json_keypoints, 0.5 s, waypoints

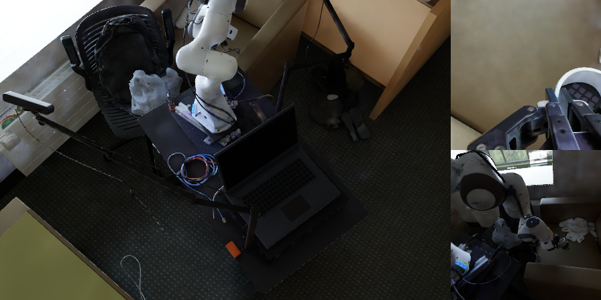R 448 -381 -160, 30 -25 -92, 91 -21 36, 9. Camera -975 583 1856, 37 -26 -90, -56 -83 1
{"arm": {"points": [412.0, -350.9, -49.8, 434.9, -378.3, -165.3, 461.6, -384.3, -154.9]}}

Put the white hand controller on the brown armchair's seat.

{"arm": {"points": [428.0, -359.7, -105.5, 459.6, -396.5, -215.7, 478.0, -399.6, -207.5]}}
